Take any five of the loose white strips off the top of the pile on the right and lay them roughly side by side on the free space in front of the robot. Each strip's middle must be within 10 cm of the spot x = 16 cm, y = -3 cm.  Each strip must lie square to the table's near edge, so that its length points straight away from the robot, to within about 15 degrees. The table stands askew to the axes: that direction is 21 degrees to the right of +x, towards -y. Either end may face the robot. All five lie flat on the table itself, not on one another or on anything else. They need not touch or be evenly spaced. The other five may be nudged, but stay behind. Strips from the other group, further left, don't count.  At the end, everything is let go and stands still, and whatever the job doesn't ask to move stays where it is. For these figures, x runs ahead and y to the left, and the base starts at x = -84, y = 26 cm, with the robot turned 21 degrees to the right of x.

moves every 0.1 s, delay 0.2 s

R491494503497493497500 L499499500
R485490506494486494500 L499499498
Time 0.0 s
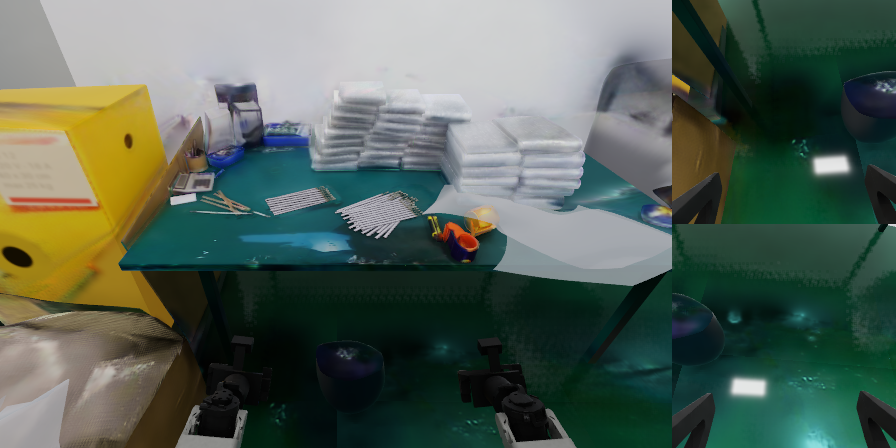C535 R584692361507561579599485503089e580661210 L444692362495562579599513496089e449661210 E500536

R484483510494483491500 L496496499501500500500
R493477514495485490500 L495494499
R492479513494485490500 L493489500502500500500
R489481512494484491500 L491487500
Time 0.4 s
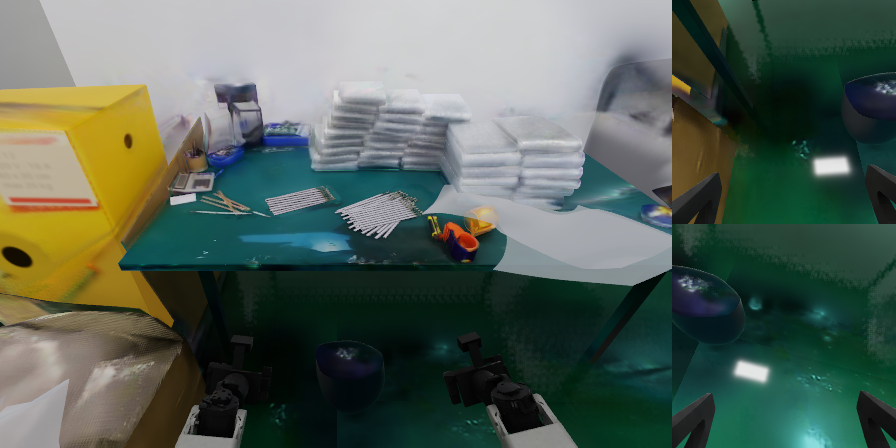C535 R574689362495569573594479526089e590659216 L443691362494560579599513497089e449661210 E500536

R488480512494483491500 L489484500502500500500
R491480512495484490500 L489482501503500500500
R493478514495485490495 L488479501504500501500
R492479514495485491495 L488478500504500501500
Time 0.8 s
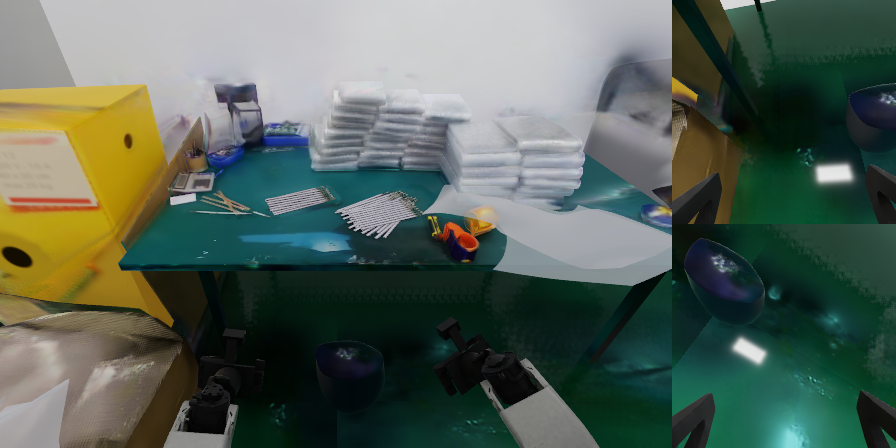C535 R565683365485576563581473551089e605653228 L440684363494557582599514498089e447661211 E500536

R489479515495485491500 L486476500504500500500
R488481515494485491500 L486475500505501500500
R482482513494484493500 L486474500505501500500
R483481513494484493500e520470545 L485474499504500500500
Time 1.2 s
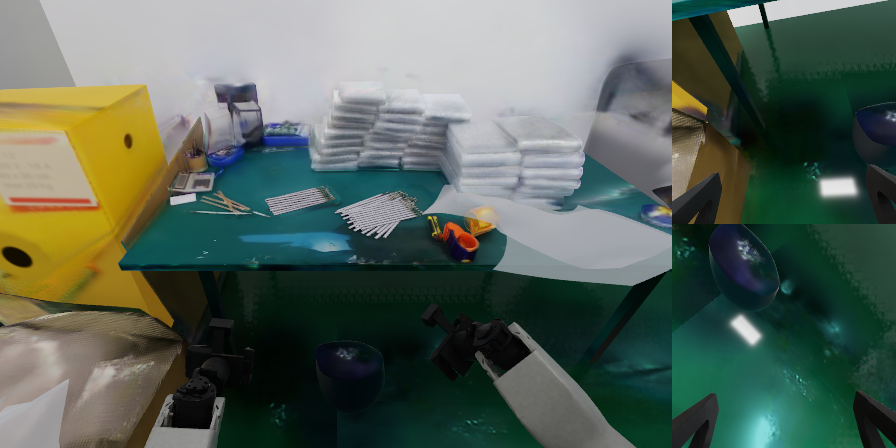C535 R559677369483584552563469571085e613646242 L435673365493551586599514499089e444661211 E500536

R492478516495485491500 L485473498504500500500
R494476519495484490500e512468546 L486473498505501500500
R487475518495482490500e504468547 L486474498505501501500
R484475518494482490500e498469547 L485476497504500501500
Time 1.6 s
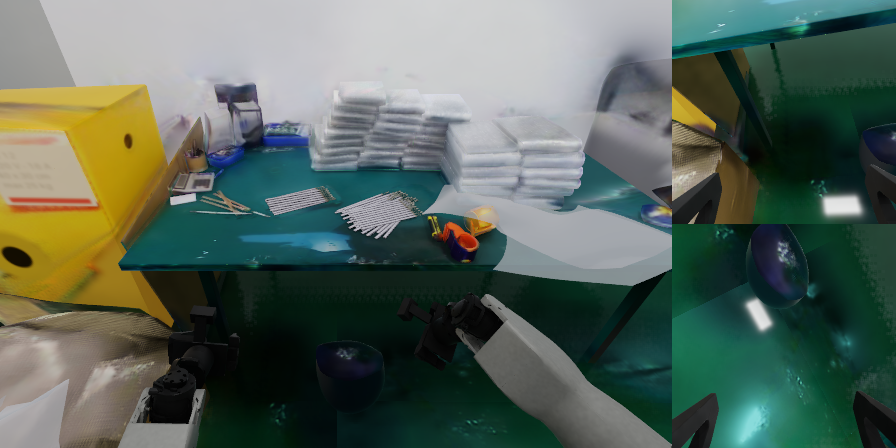C535 R550673370479590539542472586085e616638257 L429661366494544589599514500089e441660211 E500536

R481476516493482491495e493470547 L487477496504500500500
R480475517493481491495e488470546 L489477496504500500500
R479474518494481491500e484470545 L490480495503501500500
R479474518494481491500e481470543 L491482496503501500500
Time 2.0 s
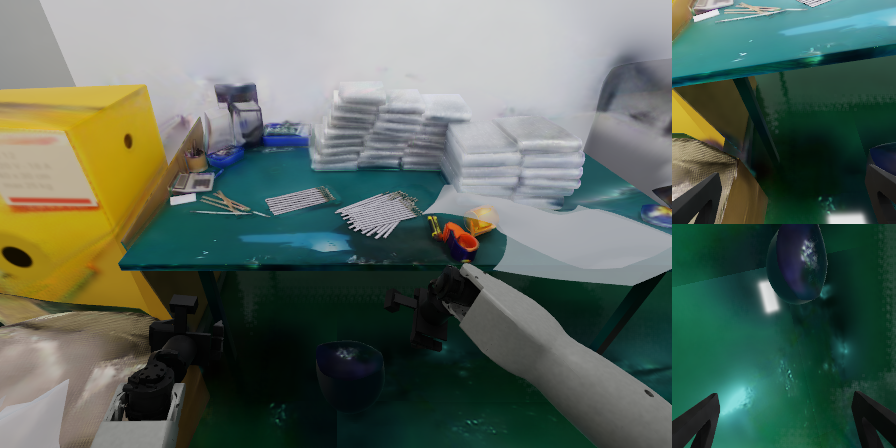C535 R543667373482595525517478596080e615628272 L423651365493538592599515502089e438660211 E500536

R478474517494482491500e479470541 L490484496503500501500
R479475517495483492500 L492486496
R480477516495485493500 L495490496501501500500
R484481513496488495500 L496493496
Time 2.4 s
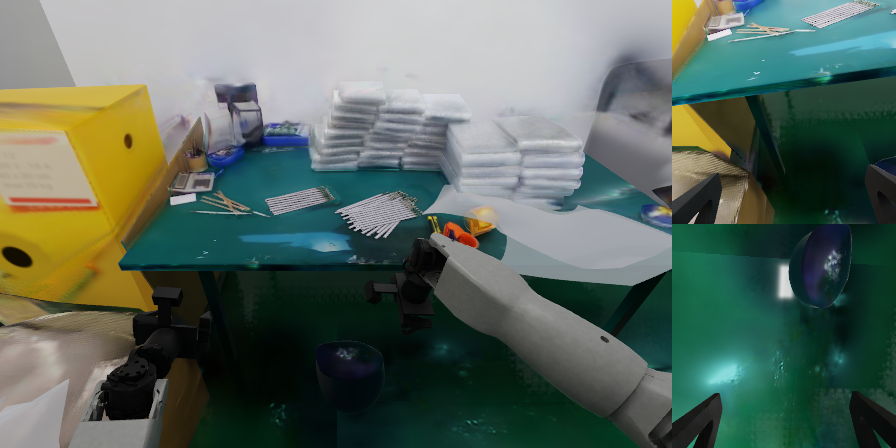C535 R535661377490599511489488599080e608618286 L419643364493533594599515502089e435659211 E500536

R487485510497490496500e488475523 L497497497501500500500
R494492506498495497500e498479515 L499500497
R496493506498496498495 L500502497e493498496
R498489509499496498495 L500502497e492498496
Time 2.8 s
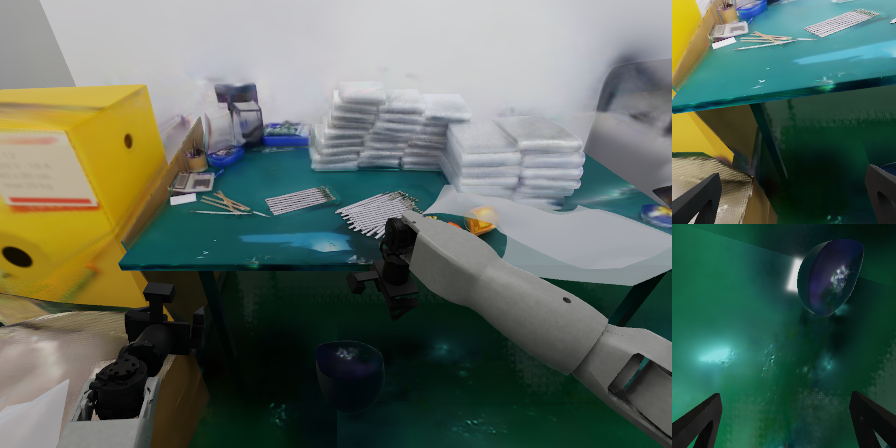C535 R527657379495600504472495596080e601610295 L418640364493531595599515502089e434659211 E500536

R497493505498496498500 L499502497
R494494504498496498500e497481511 L500501498
R493494503498496498500e498479512 L500502498
R495490507499496498500 L500502498
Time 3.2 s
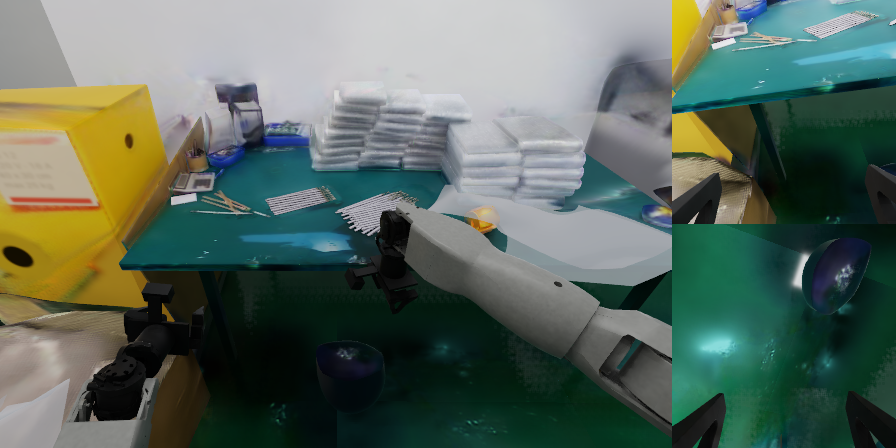C535 R527655381498600501467499594075e599605299 L418640364494531595599515502089e433659210 E500536

R497487510500497499500 L500501498
R499493505
R500497501e502493503
R502501499e504495501
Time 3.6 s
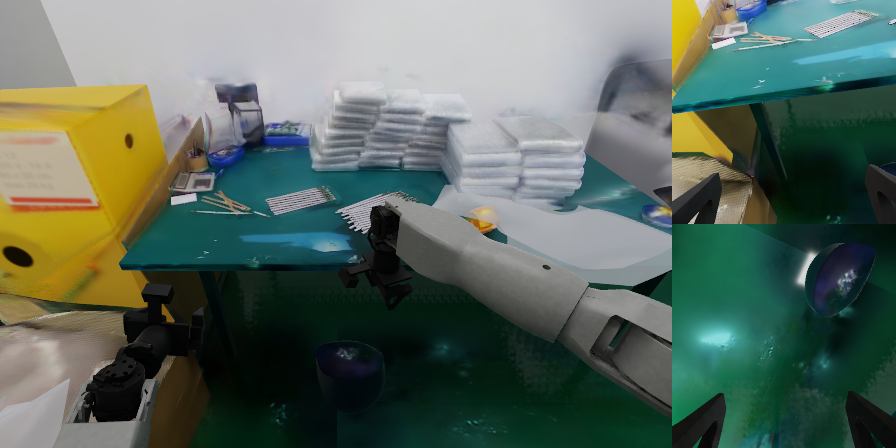C535 R525651383500600501462500593075e598600302 L418640363494532595599515501089e433659210 E500536

R502499501
R501496503
R501497503
hold
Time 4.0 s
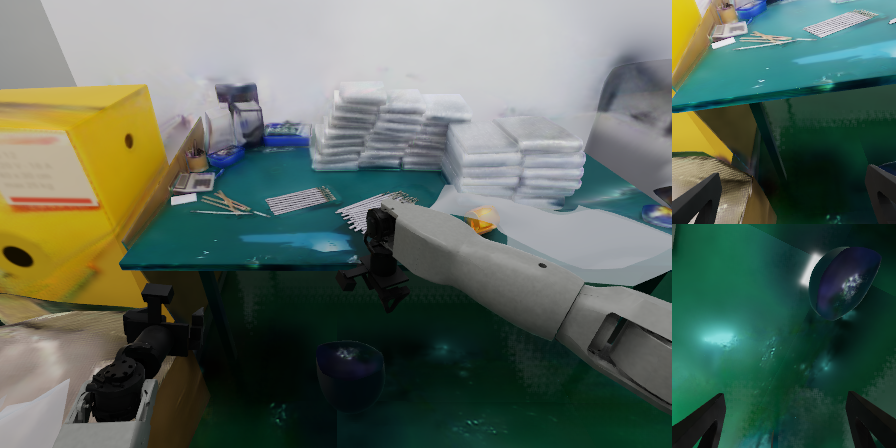C535 R524653382501600499461501592075e597599303 L418640363494532595599515501089e432658210 E500536

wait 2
B505500500
B510500500
B515500500
B518500500
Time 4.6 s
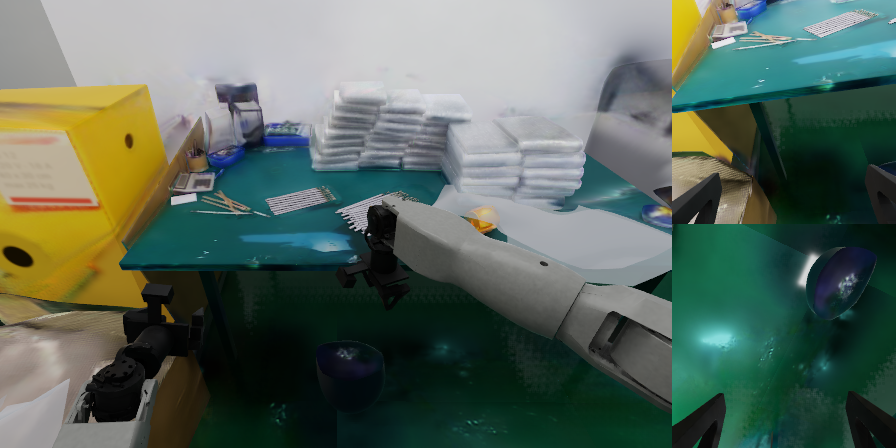C535 R524652382500600499462501592075e597599304 L418640363494532595599515501089e432658210 E500536

B519500500
B519500500
B519500500
B519500500
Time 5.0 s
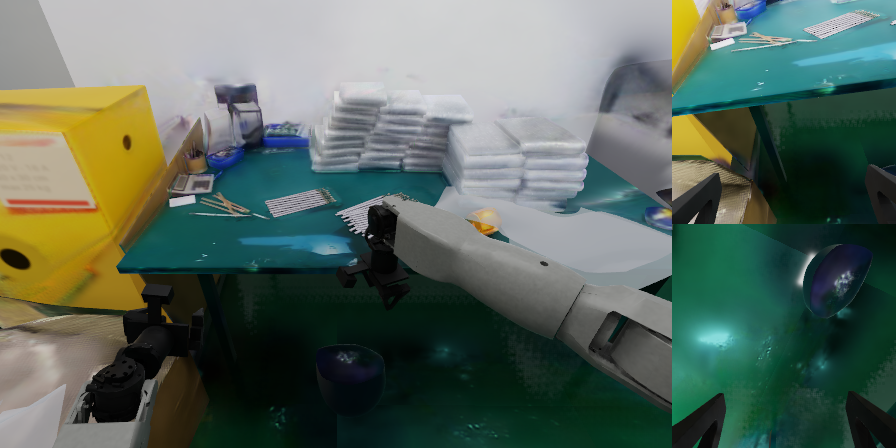C535 R524652382500600499462501592075e597599303 L418640363494532595599515501089e432658210 E500536

B520500500
B520500500
B520500500
B520500500
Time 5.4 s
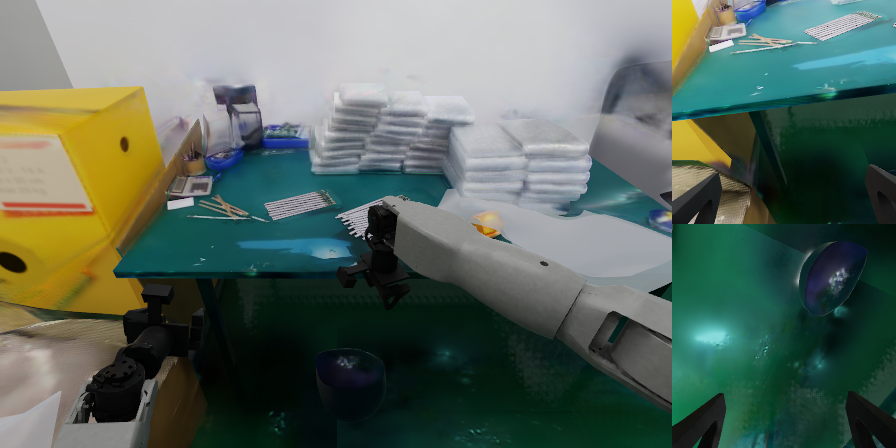C535 R524652382500600499462501592075e597599303 L418640363494532595599515501089e432658210 E500536

B519500500
B519500500
B519500500
B519500500
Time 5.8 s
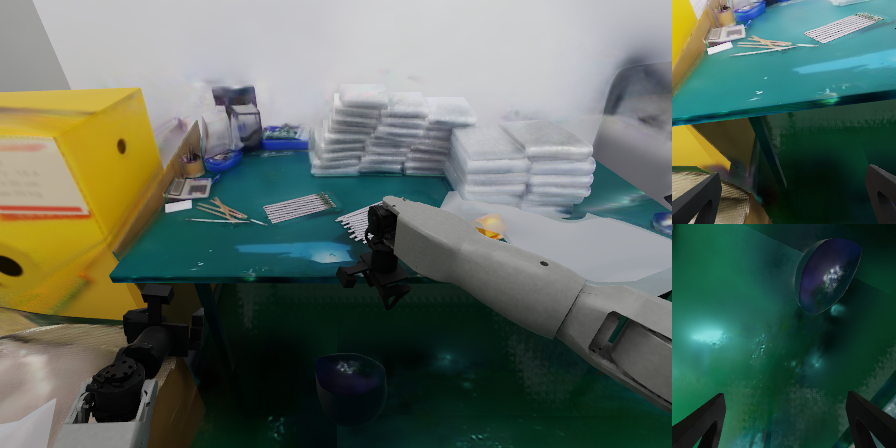C535 R524652382500600499462501592075e597599303 L418640363494532595599515501089e432658210 E500536

B520500499
B520500500
B520500500
B520500500
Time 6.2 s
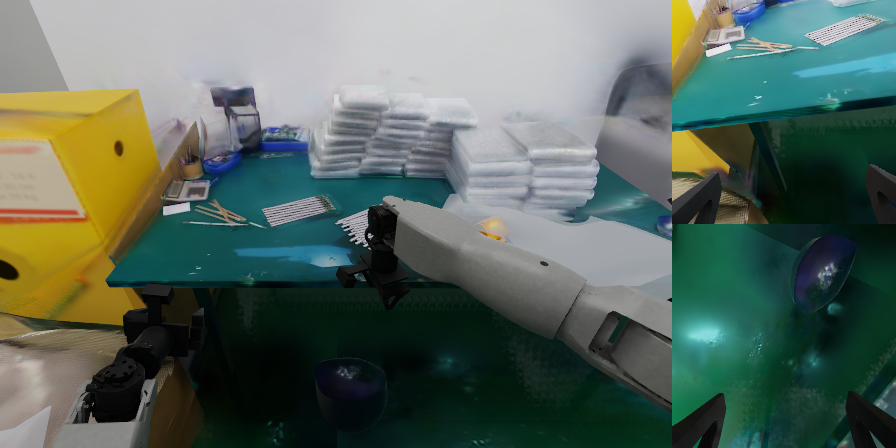C535 R524652382500600499462501592075e597599303 L418640363494532595599515501089e432658210 E500536

B519500500
B519500500
B519500500
B519500500
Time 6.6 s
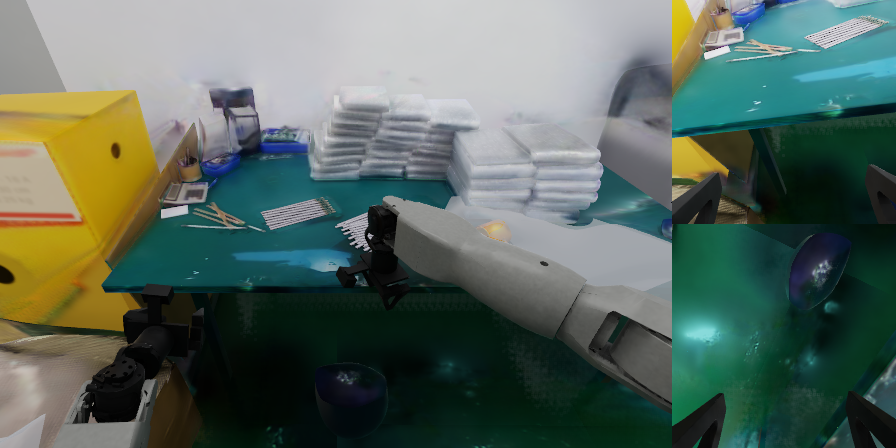C535 R524652382500600499462501592075e597599303 L418640363494532595599515501089e432658210 E500536

B520500500
B520500500
B520500500
B520500500
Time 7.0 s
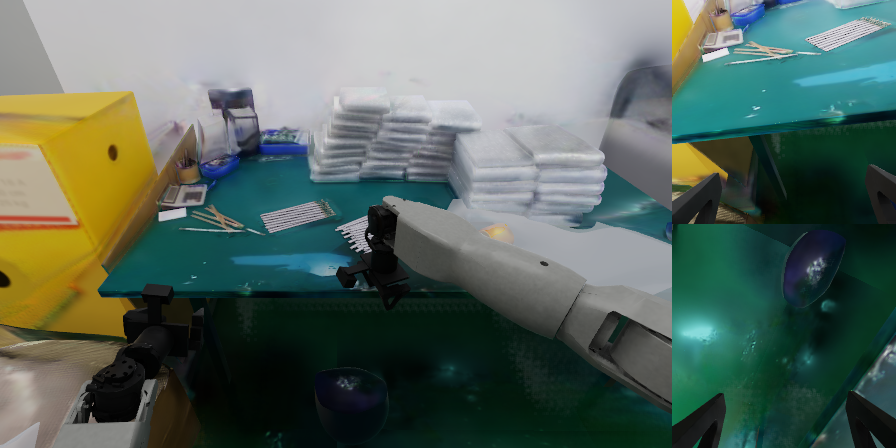C535 R524652382500600499462501592075e597599303 L418640363494532595599515501089e432658210 E500536

B519500500
B519500500
B519500500
B520500500
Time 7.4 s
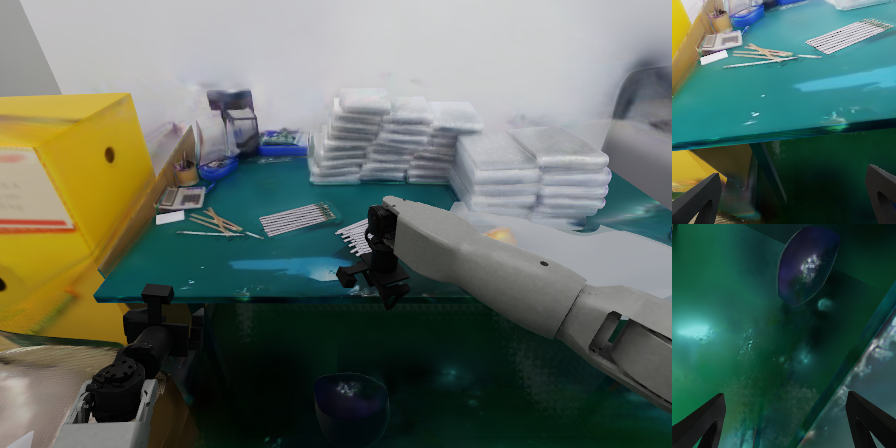C535 R524652382500600499462501592075e597599303 L418640363494532595599515501089e432658210 E500536

B520500500
B520500500
B520500500
B519500500
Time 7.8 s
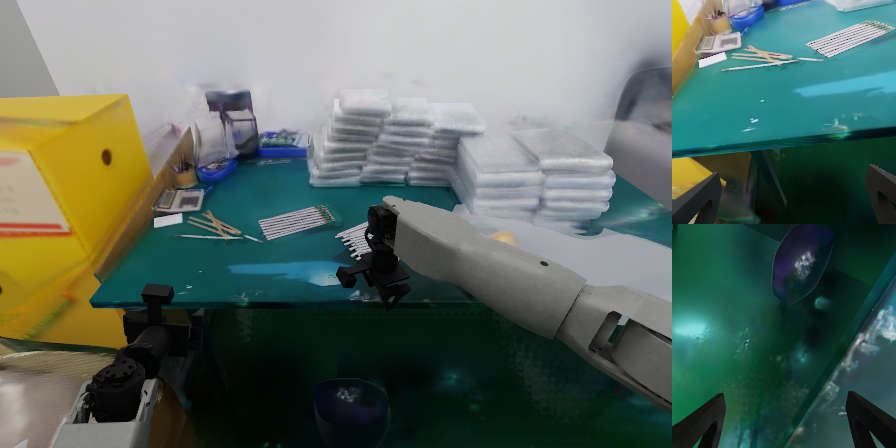C535 R524652382500600499462501592075e597599303 L418640363494532595599515501089e432658209 E500536

B519500500
B519500500
B519500500
B520500500
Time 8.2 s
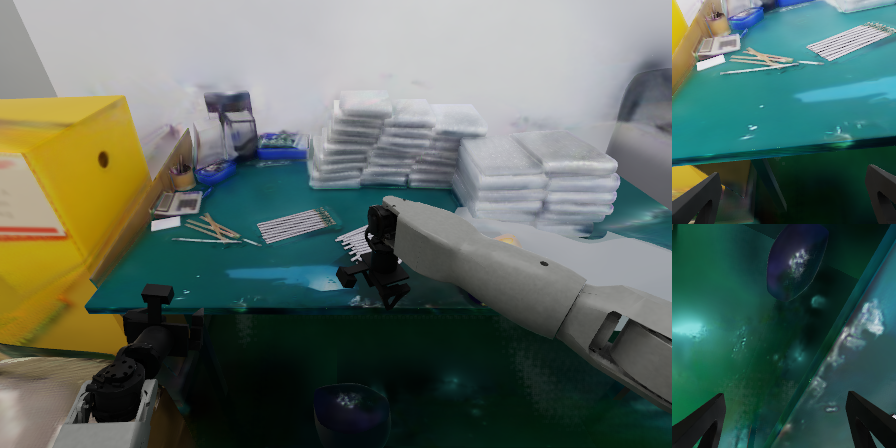C535 R524652382500600499462501592075e597599303 L418640363494532595599515501089e432658210 E500536

B520500500
B520500500
B520500500
B519500500
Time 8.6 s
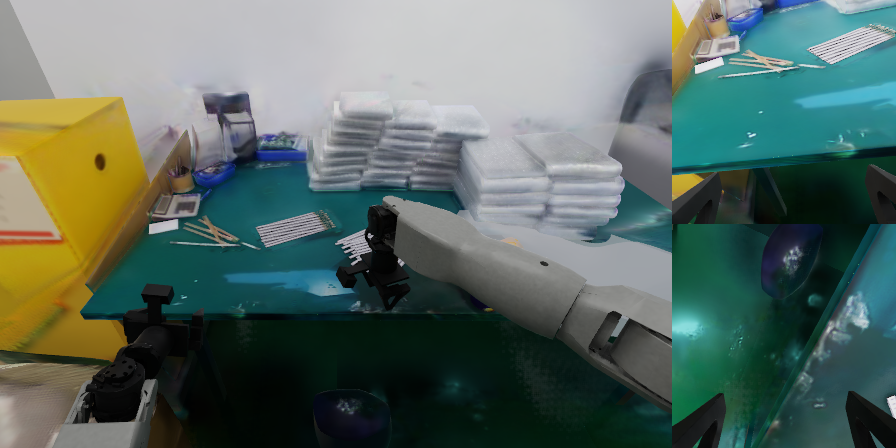C535 R524652382500600499462501592075e597599303 L418640363494532595599515501089e432658209 E500536

B519500500
B519500500
B519500500
B520500499
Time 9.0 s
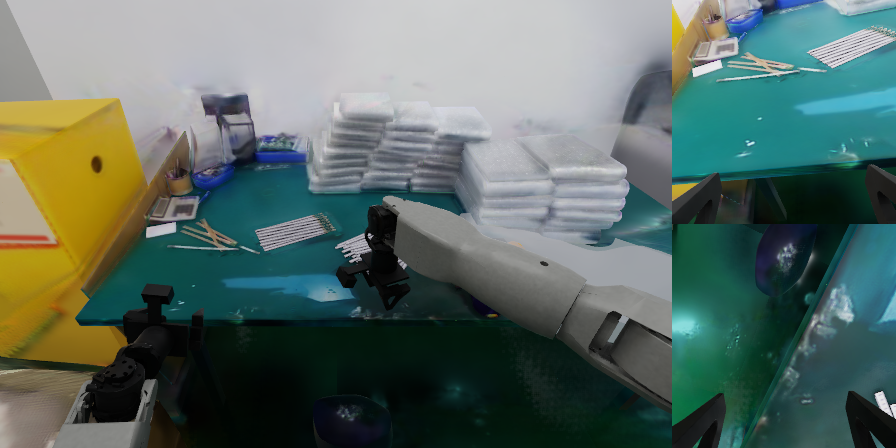C535 R524652382500600499462501592075e597599303 L418640363494532595599515501089e432658210 E500536

B520500500
B520500500
B520500500
B520500500
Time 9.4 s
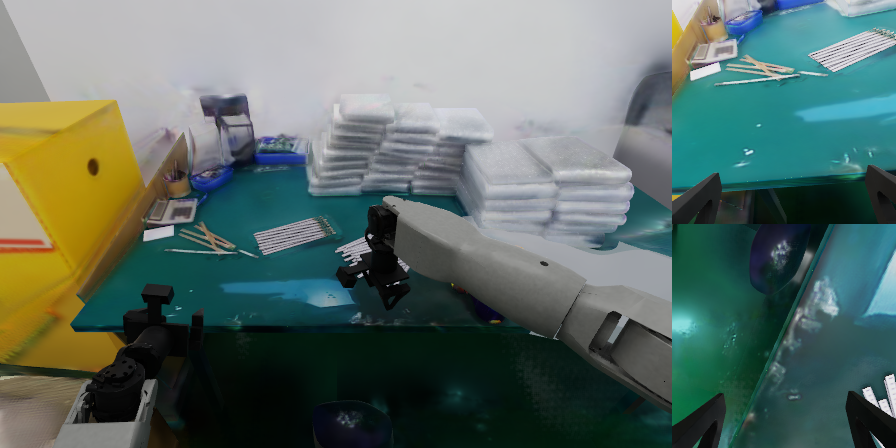C535 R524652382500600499462501592075e597599303 L418640363494532595599515501089e432658210 E500536

B519500500
B519500500
B519500500
B519500500
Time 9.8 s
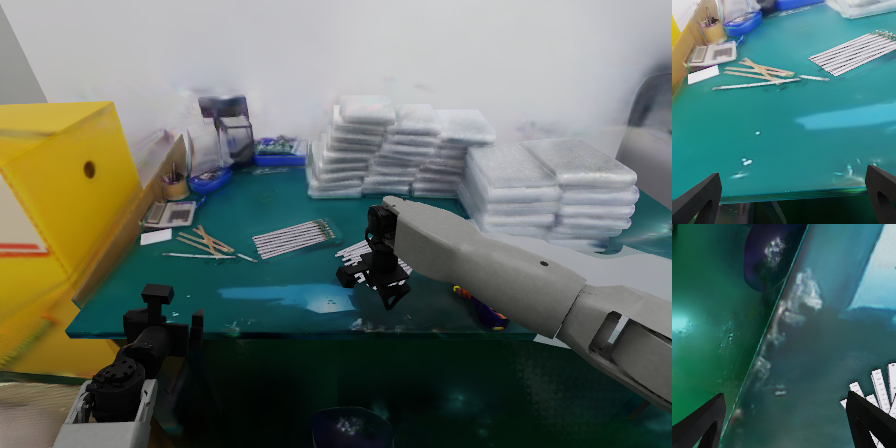C535 R524652382500600499462501592075e597599303 L418640363494532595599515501089e432658210 E500536

B520500500
B520500500
B520500500
B520500500
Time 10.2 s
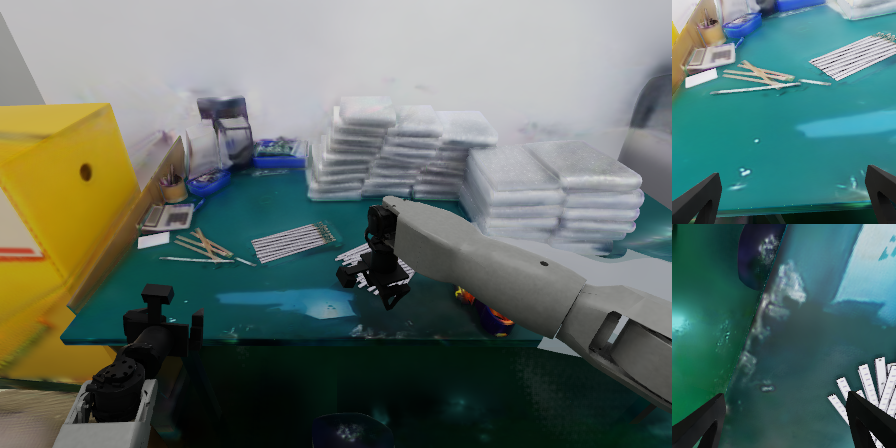C535 R524652382500600499462501592075e597599303 L418640363494532595599515501089e432658210 E500536

B519500500
B519500500
B519500500
B519500500
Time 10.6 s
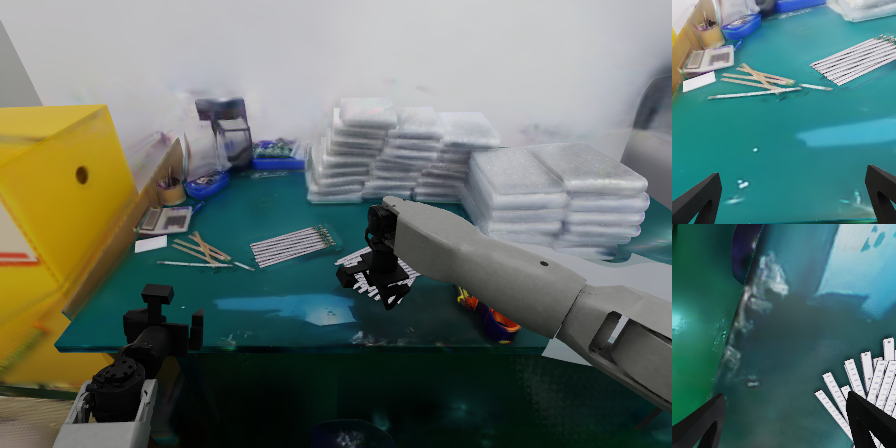C535 R524652382500600499462501592075e597599303 L418640363494532595599515501089e432658210 E500536

B520500500
B520500500
B520500500
B520500500
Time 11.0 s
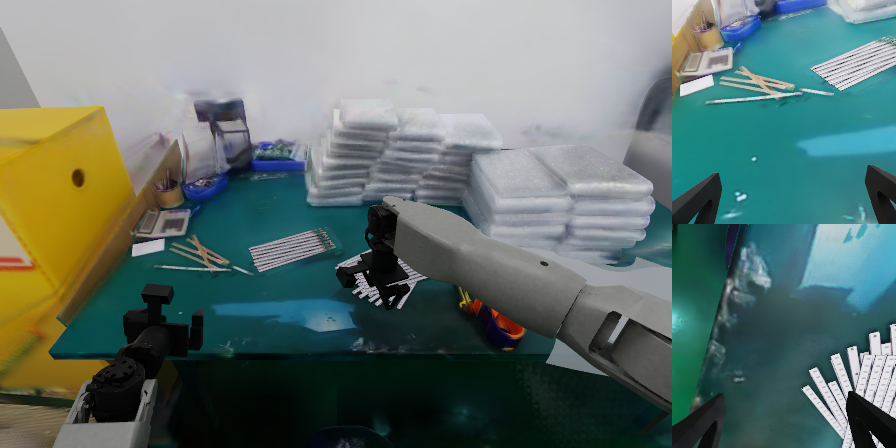C535 R524652382500600499462501592075e597599303 L418640363494532595599515501089e432658210 E500536

B519500500
B519500500
B519500500
B520500500
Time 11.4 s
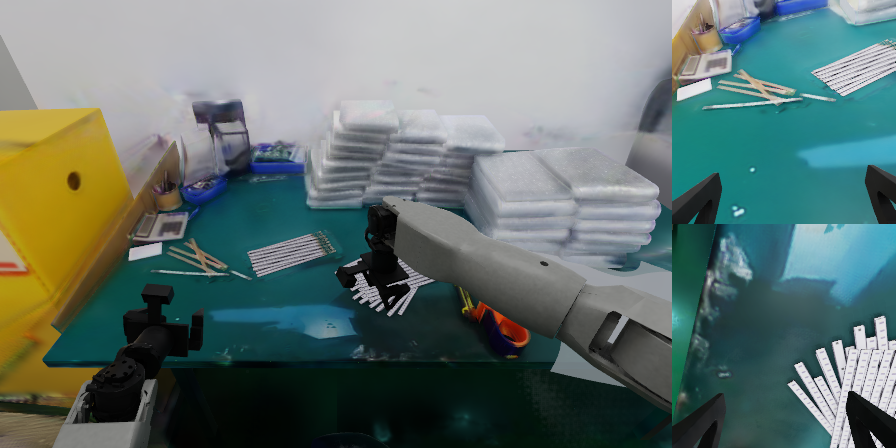C535 R524652382500600499462501592075e597599303 L418640363494532595599515501089e432658210 E500536

B520500500
B520500500
B520500500
B519500500
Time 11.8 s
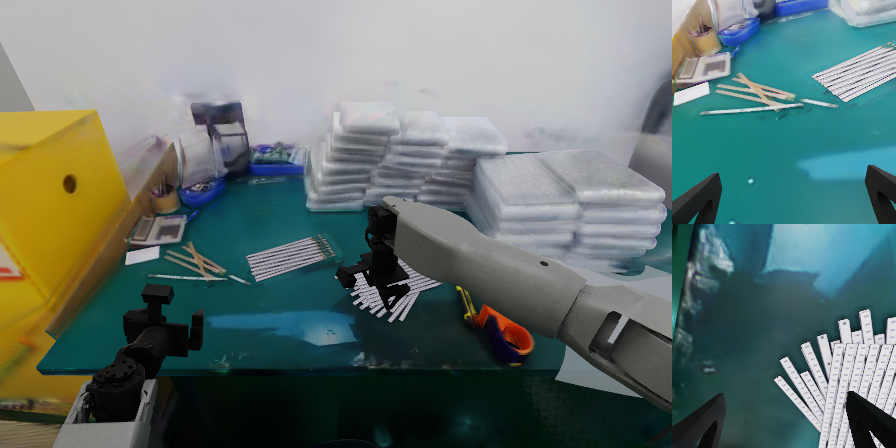C535 R524652382500600499462501592075e597599303 L418640363494532595599515501089e432658209 E500536

B519500500
B519500500
B519500500
B520500500
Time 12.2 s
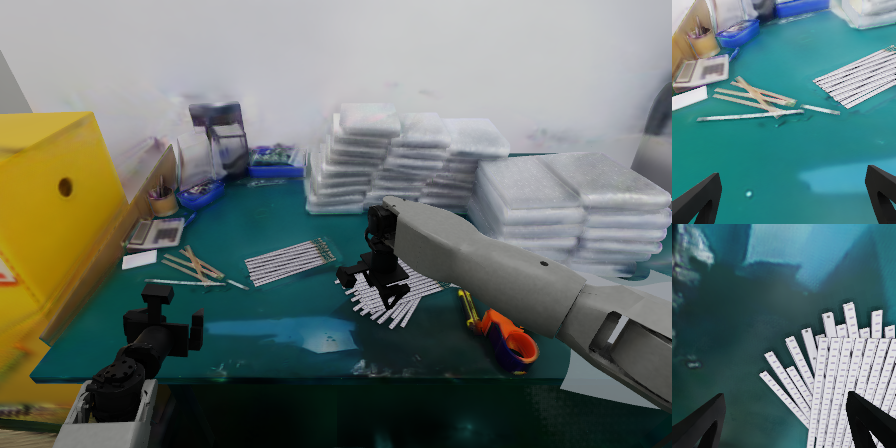C535 R524652382500600499462501592075e597599303 L418640363494532595599515501089e432658210 E500536

B520500500
B520500500
B520500500
B519500500
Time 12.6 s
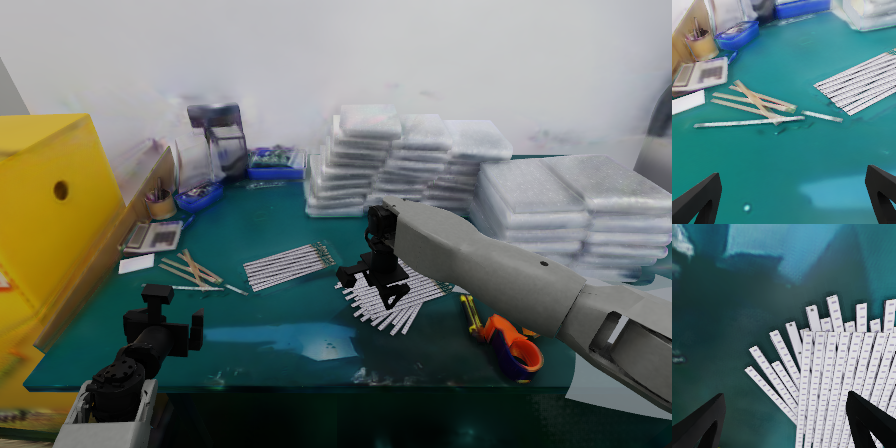C535 R524652382500600499462501592075e597599303 L418640363494532595599515501089e432658209 E500536

B519500500
B519500500
B520500500
B520500500
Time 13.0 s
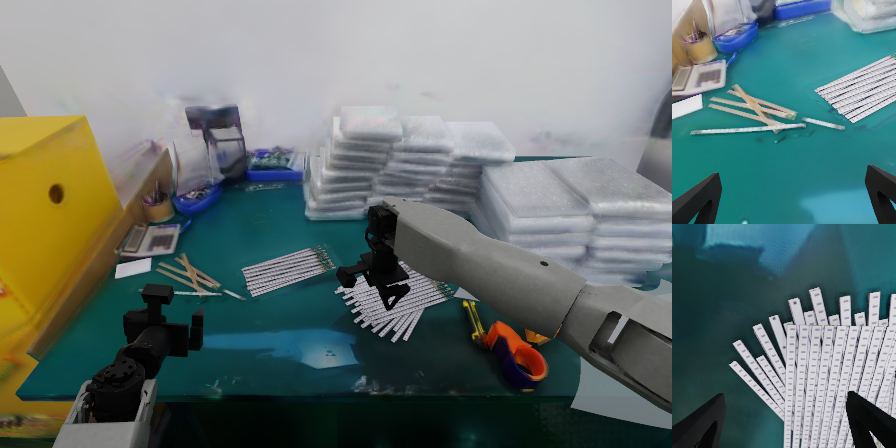C535 R524652382500600499462501592075e597599303 L418640363494532595599515501089e432658210 E500536

B520500500
B520500500
B519500500
B519500500
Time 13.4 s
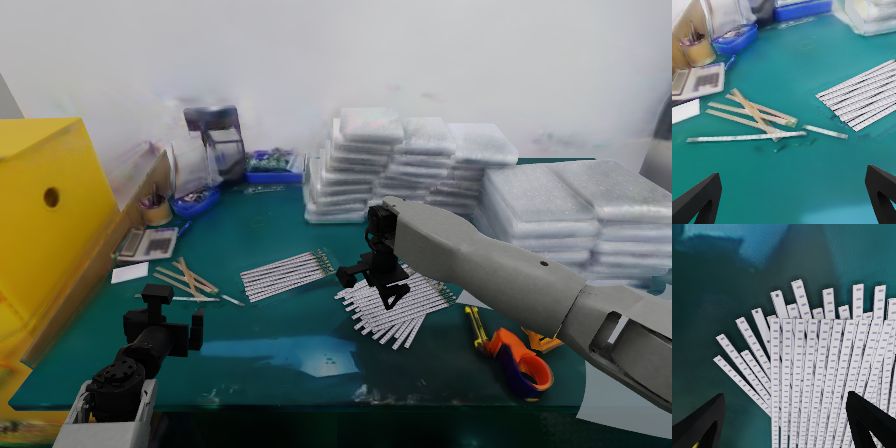C535 R524652382500600499462501592075e597599303 L418640363494532595599515501089e432658209 E500536

B514500500
B509500500
B505500500
hold
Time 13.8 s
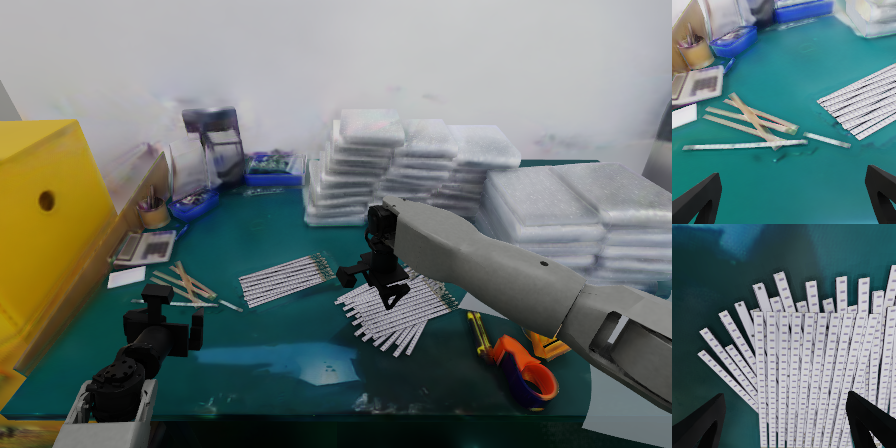C535 R524652382500600499462501592075e597599303 L418640363494532595599515501089e432658209 E500536

hold
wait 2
R490509496499500500500
R479517491498501500500
R479527490497501499500
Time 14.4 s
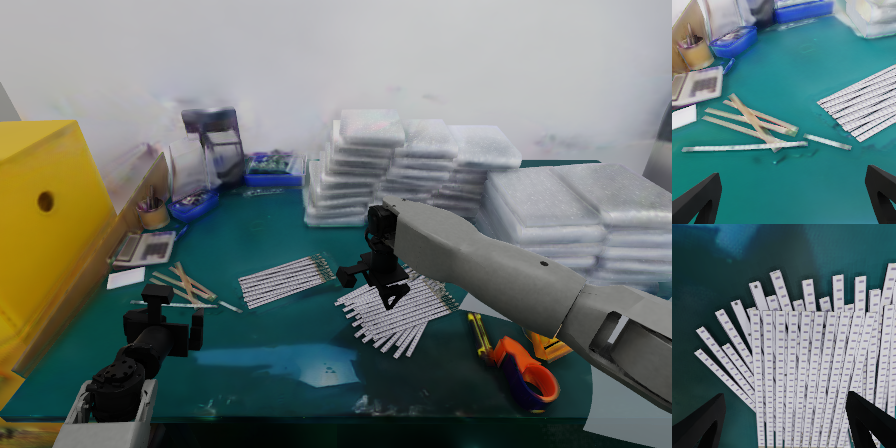C535 R524652382500600499462501593075e596600303 L418640363494532595599515501089e432658210 E500536

R479531488496500499500e485504502
R485527491e489500503
R492517496
R496503503
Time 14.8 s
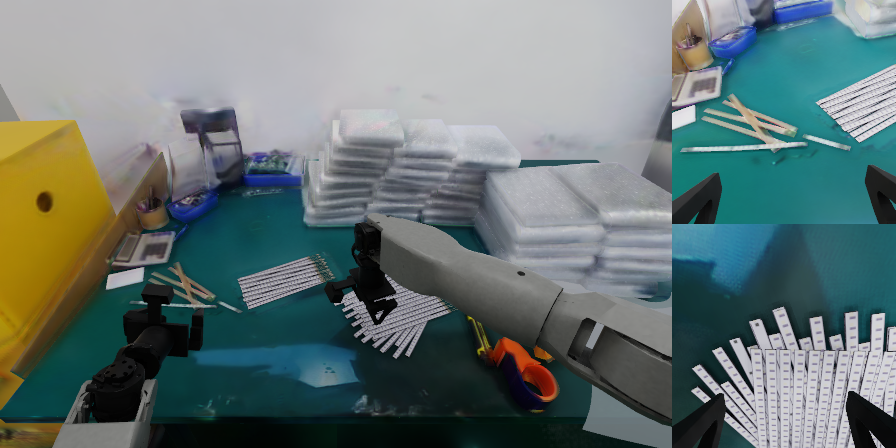C535 R516666376502600494463507593075e592602303 L418640363494532595599515501089e432658210 E500536

R499506502
R500510500
R500511499e499496502
R500511498e500495502
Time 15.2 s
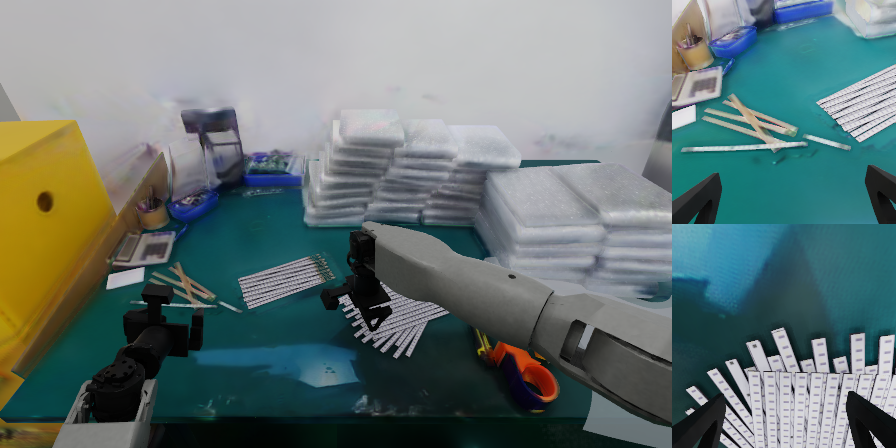C535 R516667378501600496464505593075e591602304 L418640363494532595599515501089e432658210 E500536

R500507499
R500502503
R500504502
R499506500
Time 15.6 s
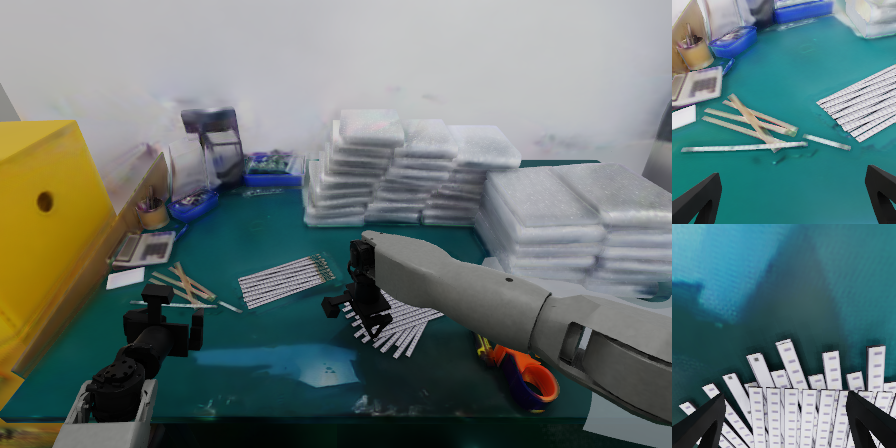C535 R517671377502600495464505593075e591602304 L418640363494532595599515501089e432658210 E500536

R499504500
R498502499e499497502
R498501499e499496502
hold
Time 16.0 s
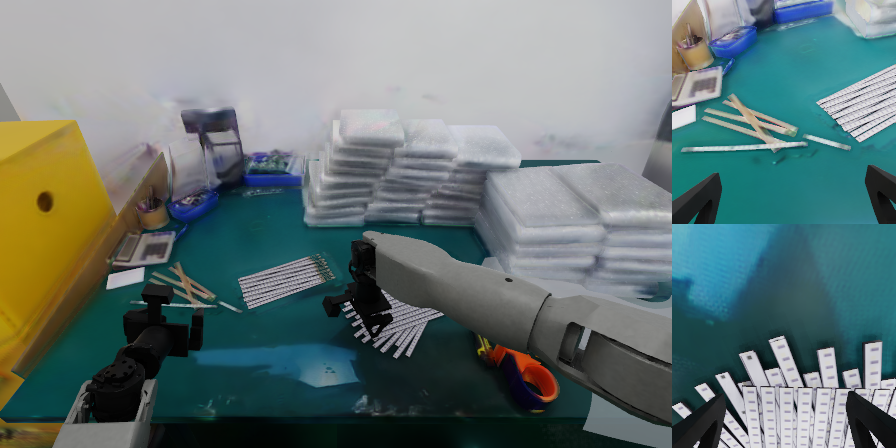C535 R517673378502600496464505593075e591602304 L418640363494532595599515501089e432658210 E500536

R499497501
R499497501
hold
hold
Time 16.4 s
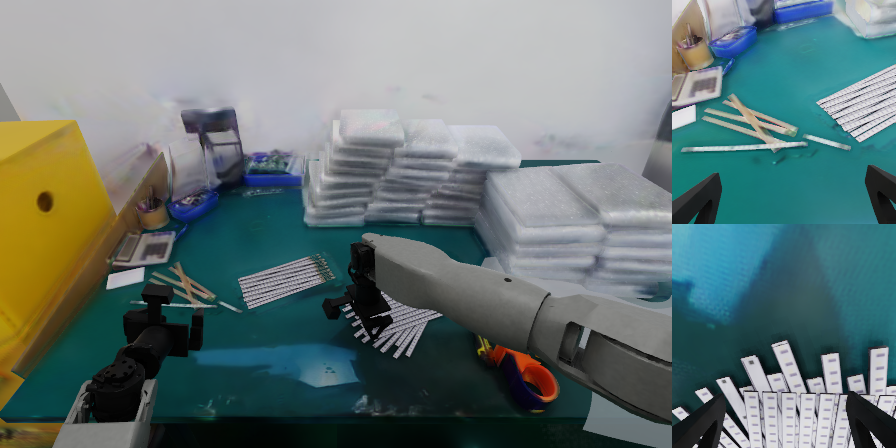C535 R517673378502600495464505593075e591602304 L418640363494532595599515501089e432658210 E500536

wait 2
R498503499
R497506499499500501500
R496505499
R497507498
R497508498
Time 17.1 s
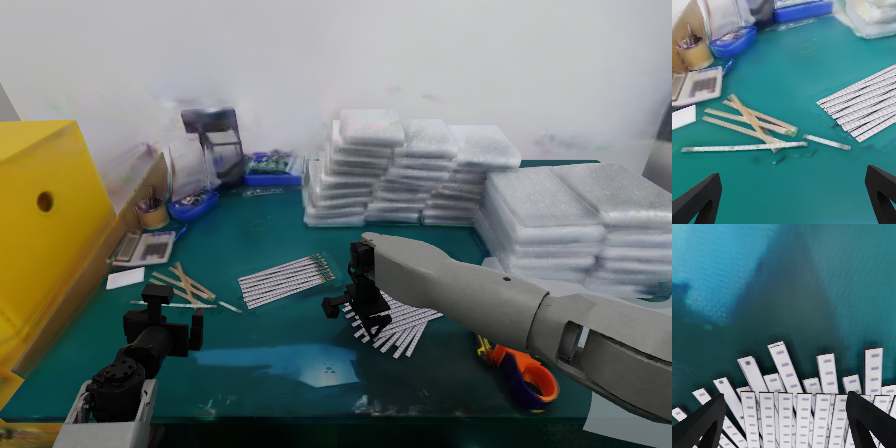C535 R516673378501600495464505593075e590602304 L418640363494532595599515501089e432658210 E500536

R498507498
R499507498
R499508499e498498501
R500507499e499497502
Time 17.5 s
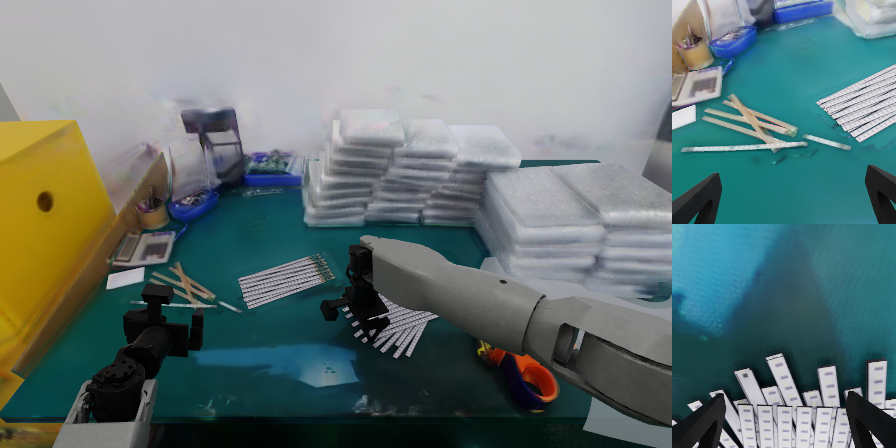C535 R515675378501600495464505593075e589603304 L418640363494532595599515501089e432658210 E500536

R501503499
hold
hold
hold
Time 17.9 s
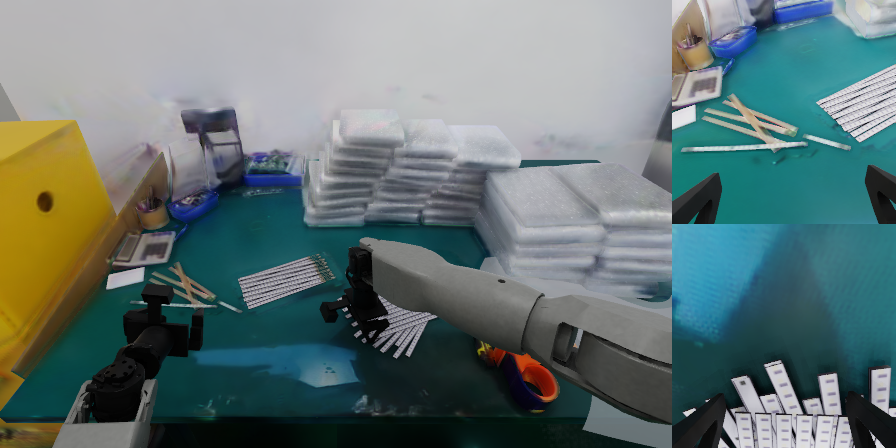C535 R515677378501600495464505593075e589602304 L418640363494532595599515501089e432658210 E500536

R505501502
R509501504
R512501506
R514500506
R513501502
R511502496
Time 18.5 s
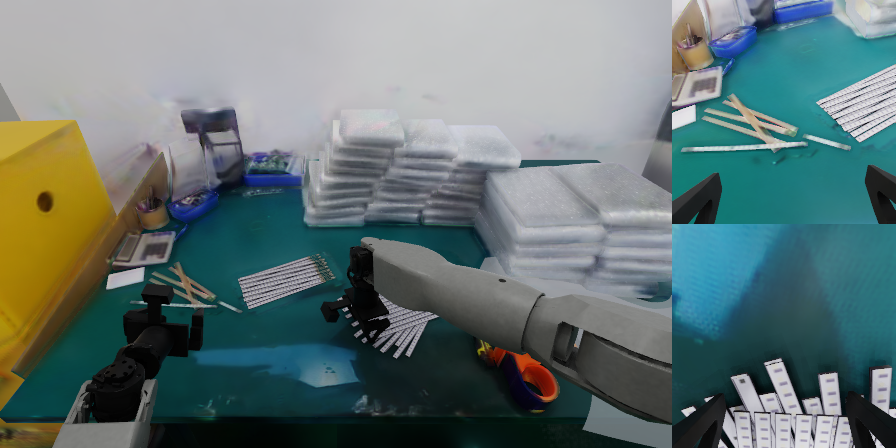C535 R516677378499600494463505593075e590602304 L418640363494532595599515501089e432658210 E500536

R507502492
R505503489
R504502492
R505502496
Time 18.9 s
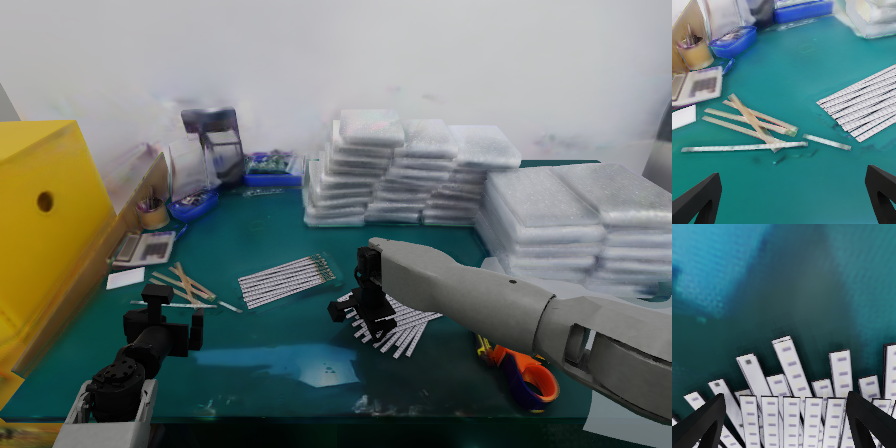C535 R519677377500600495464504593075e593602303 L418640363494532595599515501089e432658210 E500536

R509501500
R512501503
R517500505
R519500507
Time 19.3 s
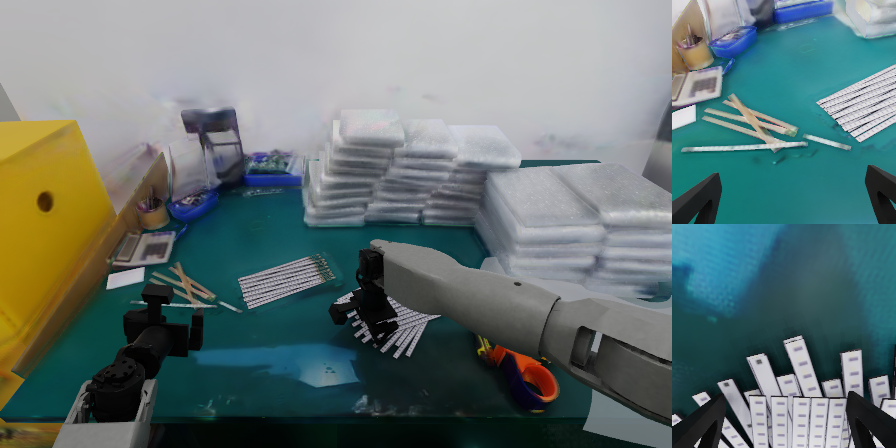C535 R521677377499600495463504593075e595602303 L418640363494532595599515501089e432658210 E500536

R522500508
R523501509
R522501509
R521501509
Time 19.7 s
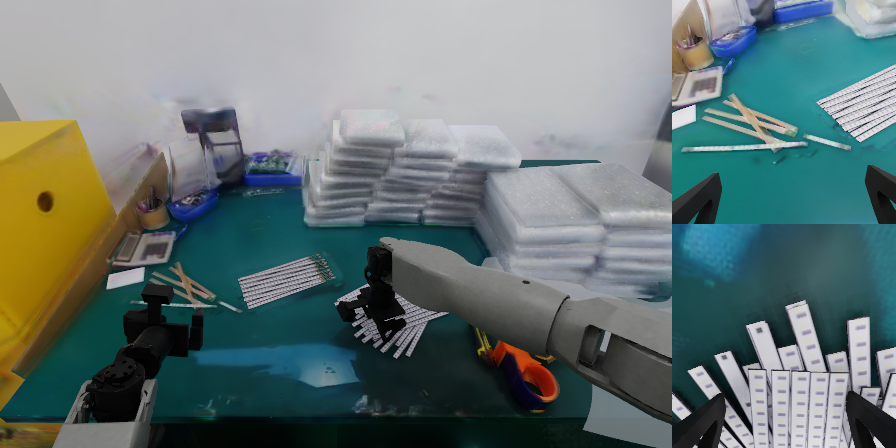C535 R526677379499600495463505593075e597601302 L418640363494532595599515501089e432658210 E500536

R521500508
R522500508
R522501508501501499500
R522501508
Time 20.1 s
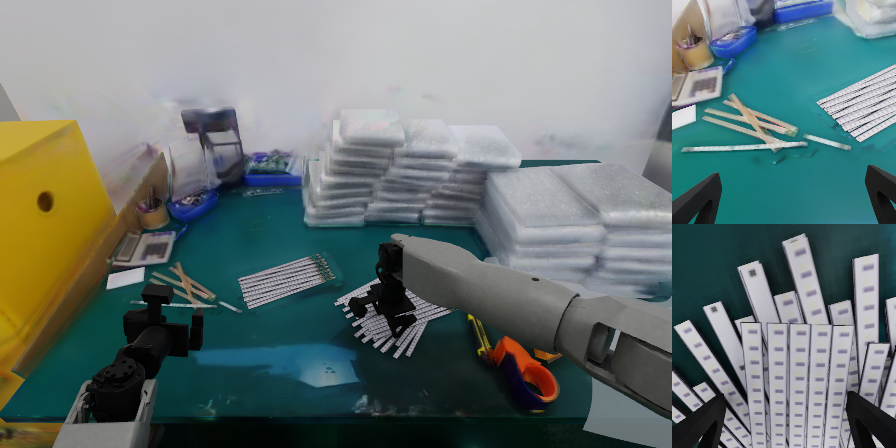C535 R532677382499600494463505593075e599601302 L418640363494532595599515501089e432658210 E500536

R516501505
R514501505502501499500
R513501504
R513501504502500500500
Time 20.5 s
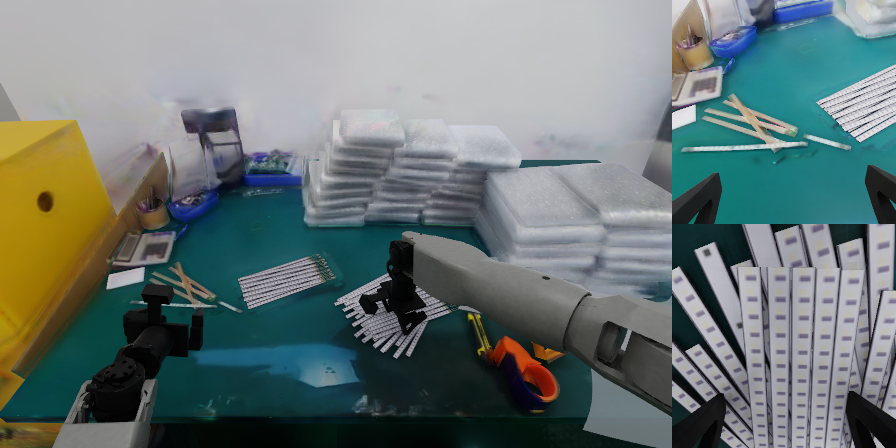C535 R538677384499600496464504593075e602600301 L418640363494532595599515501089e432658210 E500536

R509501502
R508501502
R508501502
R509501502
